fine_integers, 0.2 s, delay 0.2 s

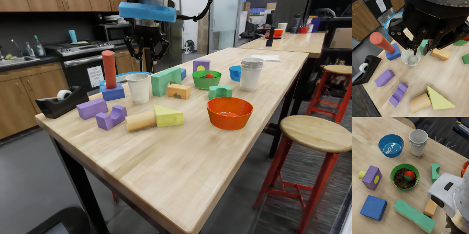R 653 101 118, 9 11 -99, -64 -76 -14, 29. Camera 151 420 262, 66 -57 -49, -67 -74 -4
65260,10120,11766,-28246,10329,-665,2900

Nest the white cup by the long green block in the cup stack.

65261,9942,11601,-28205,10394,-639,2825
